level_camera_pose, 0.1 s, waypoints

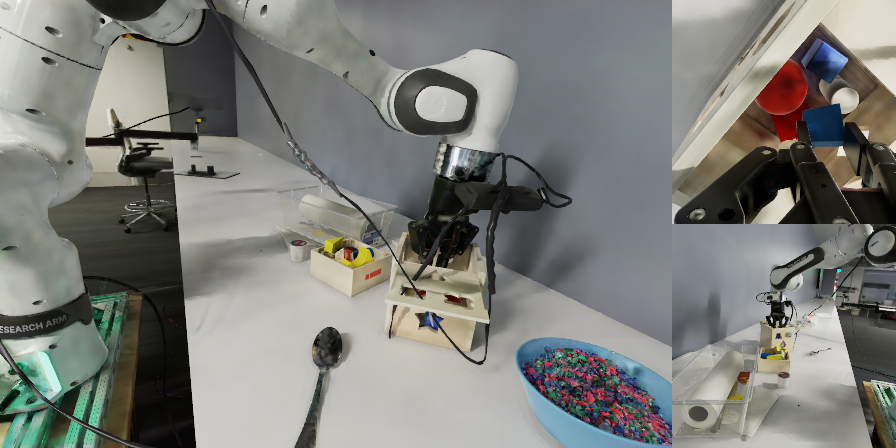R 186 255 537, -10 99 3, -92 -8 -38, 30. Camera 360, 2 32 95, 100 -5 0
R546564384490599503408492462030

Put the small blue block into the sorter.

R546569386489599506408492462000
